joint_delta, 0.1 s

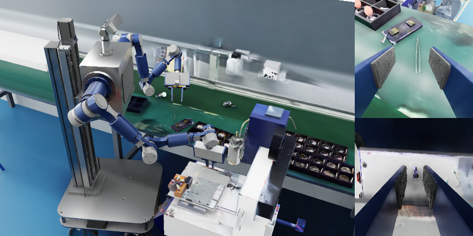R joints -52 96 78 -57 16 87 -61, 517 -116 8, 7 25 -97, 96 -27 0, 23. L joints -97 -89 62 -123 -65 132 68, 297 316 136, 6 -76 -64, -100 -8 0, 50. Camera 496 -1560 1296, -9 82 -56, 99 10 0

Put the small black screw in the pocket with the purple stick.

R500502502521498480492501 L500500500500500500500501
